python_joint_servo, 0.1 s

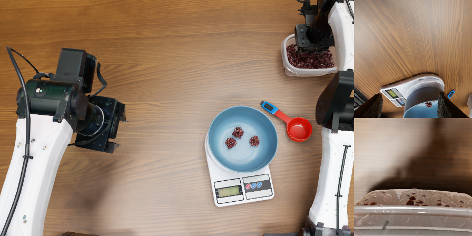R joints -8 155 147 -80 -1 -9, 521 -328 39, 6 0 -100, 2 -100 0, 19. L joints -8 81 75 -77 17 -84, 250 167 209, 8 -29 -95, 96 -25 15, 48. Camera 33 42 912, 33 0 -95, -4 -100 -1
right.servo_j([-0.144, 2.711, 2.567, -1.400, -0.016, -0.159])
right.gripper.move(0.019)
left.servo_j([-0.141, 1.413, 1.315, -1.341, 0.288, -1.468])
left.gripper.move(0.048)

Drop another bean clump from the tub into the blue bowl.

right.servo_j([-0.149, 2.424, 2.259, -1.295, -0.035, -0.161])
right.gripper.move(0.006)
